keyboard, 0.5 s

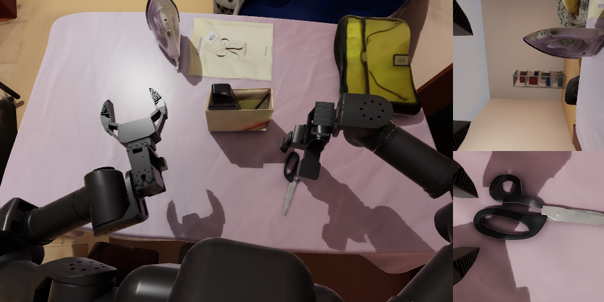R 223 819 249, 0 100 1, -97 0 22, 60. L -231 578 327, -31 4 95, -95 1 -31, 94. Camera 852, 0 96 29, 100 0 0

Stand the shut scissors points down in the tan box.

R> d1 f16 x13
